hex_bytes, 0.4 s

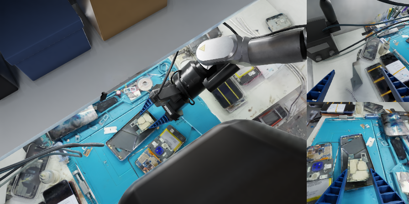R -17 777 208, -67 59 -45, -56 -1 83, 48. L -402 638 -136, -15 56 81, 98 1 17, 101. Camera 793, 0 95 32, 100 0 0

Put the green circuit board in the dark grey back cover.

81B8077F48237FF7F05FE800800800800800800000
